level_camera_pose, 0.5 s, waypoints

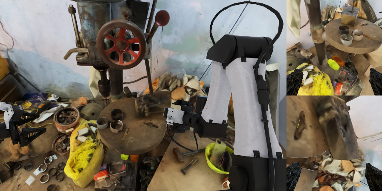R 165 512 501, -44 51 74, 13 -78 61, 91. L -384 492 403, 72 31 63, 66 -1 -75, 94. Camera 623, 3 63 77, 100 -6 0
R541628375456551574513422561091 L404623351572531563566499425094

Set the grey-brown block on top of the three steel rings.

R561636399427521565499404530092 L404623351572531562566498425094
